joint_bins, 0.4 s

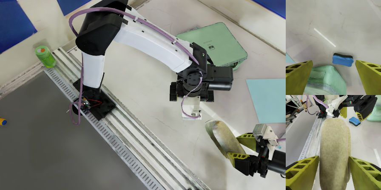R joints -5 89 53 -80 -52 -103, 181 -189 126, -21 81 -55, 96 6 -28, 62. L joints -53 104 75 -49 -8 88, 243 18 71, 22 -7 -97, -62 76 -19, 93. Camera -89 -55 692, 31 30 -90, 71 -70 1

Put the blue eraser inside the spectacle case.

128 128 128 128 128 128 159 124 139 132 124 111 130 255
